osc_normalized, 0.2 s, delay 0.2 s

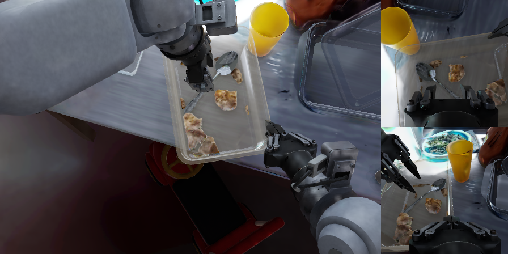R 570 -88 81, 60 40 -70, 42 -90 -16, 2. L 628 39 84, 8 -27 -96, -95 -30 0, 49. Camera 359 -2 811, 22 7 -97, 28 -96 0

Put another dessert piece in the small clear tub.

[0.000, 0.000, 0.000, 0.000, 0.000, 0.000, 1.00, -0.021, -0.055, -0.044, 0.000, 0.007, -0.018, -0.06]
